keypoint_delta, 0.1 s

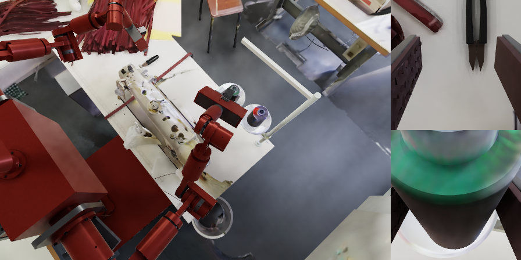R 136 856 358, 40 71 59, 83 -1 -55, 44. L -251 1027 678, 10 99 10, 56 3 -83, 41. Camera 1153, 0 97 25, 100 0 0

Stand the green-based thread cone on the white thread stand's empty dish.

R508514533542499474468499522 L502498501504499497497499504
